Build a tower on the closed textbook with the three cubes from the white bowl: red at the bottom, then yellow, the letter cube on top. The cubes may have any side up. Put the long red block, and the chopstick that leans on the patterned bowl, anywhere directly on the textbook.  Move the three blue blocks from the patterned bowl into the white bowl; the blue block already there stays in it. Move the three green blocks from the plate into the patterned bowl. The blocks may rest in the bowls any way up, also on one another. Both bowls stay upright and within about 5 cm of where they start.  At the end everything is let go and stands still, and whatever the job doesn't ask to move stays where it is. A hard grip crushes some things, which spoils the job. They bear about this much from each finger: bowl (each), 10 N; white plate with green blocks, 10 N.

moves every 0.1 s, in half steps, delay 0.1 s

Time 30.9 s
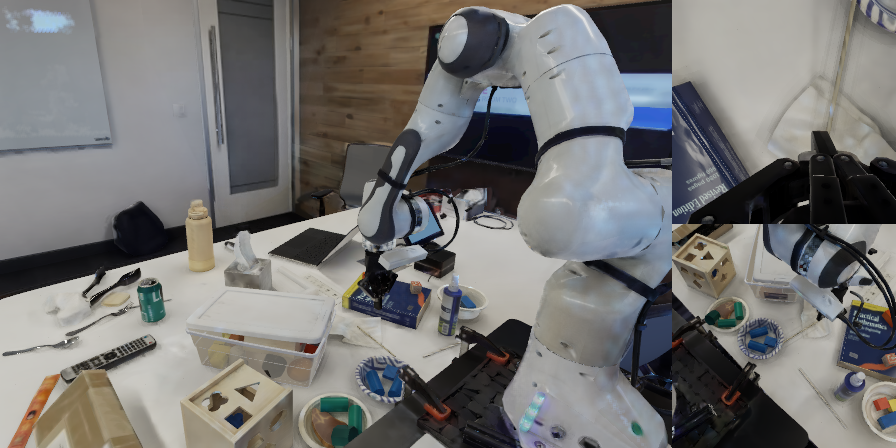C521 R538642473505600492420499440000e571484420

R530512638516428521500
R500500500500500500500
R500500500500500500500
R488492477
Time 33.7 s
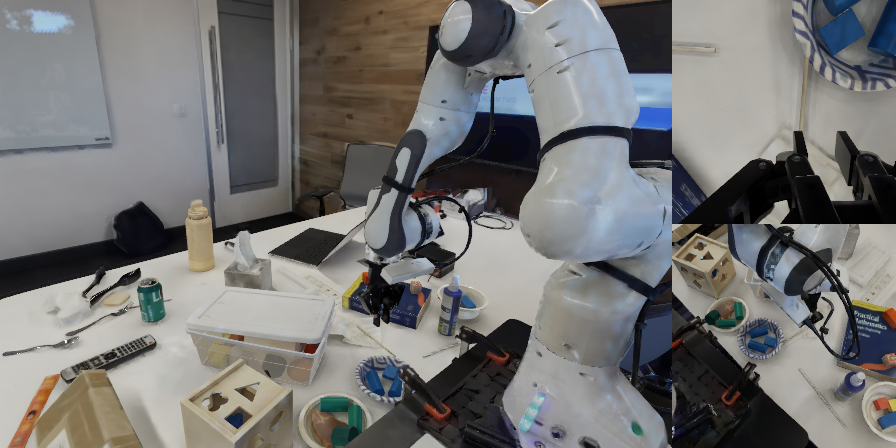C521 R537643453504599490413498450026e568479415

R503502508504504500500
R500500506
R498500504
hold
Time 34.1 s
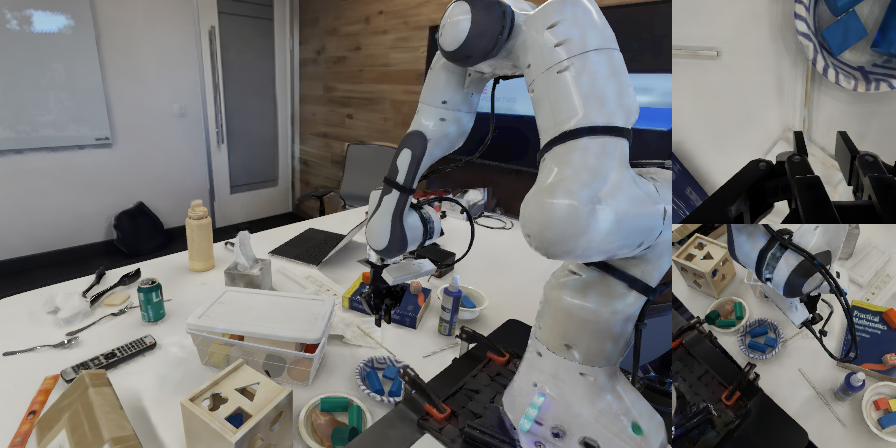C521 R538643453504599490413499451026e567479415

hold
hold
hold
hold
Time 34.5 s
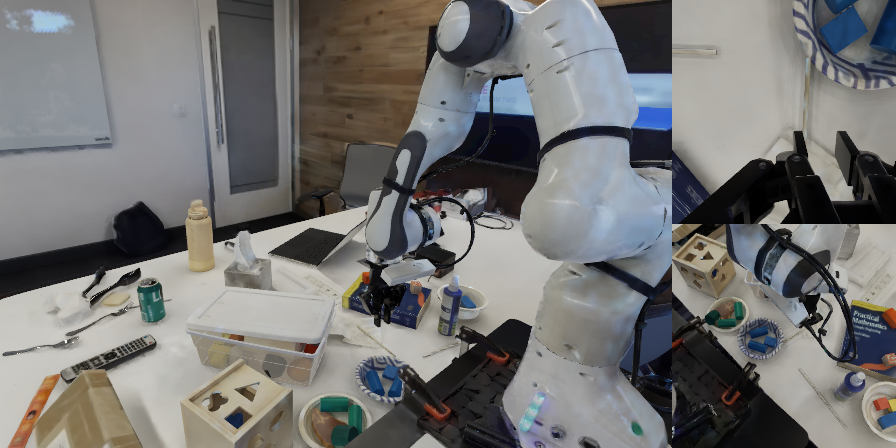C521 R538643454504600491412499452026e567479415

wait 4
R500520502
R498540504
R498562502
R498580500
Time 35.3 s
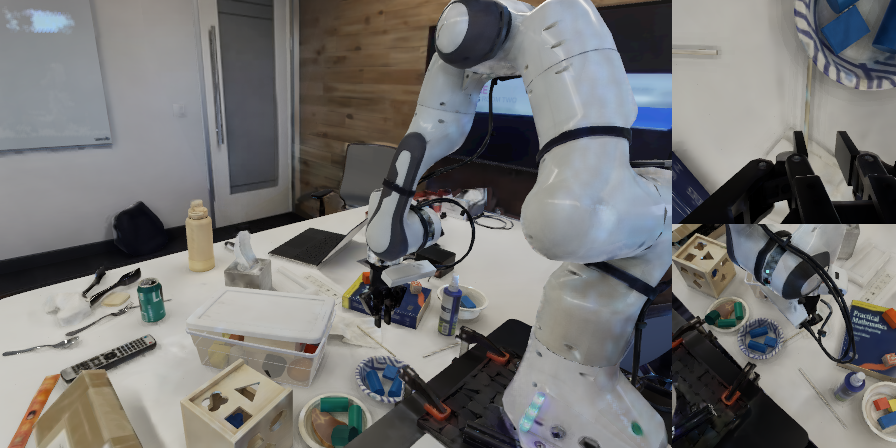C521 R538645453504600492412499452026e566481416

R496590502
R497592506
R497584508
R497574508
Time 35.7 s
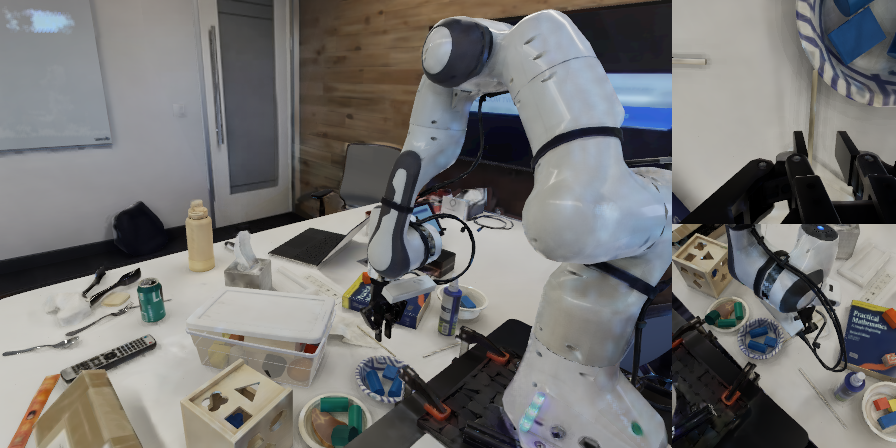C521 R539655452504600491412499452026e563487420

R497554508
R497536506
R495522506
R495514508
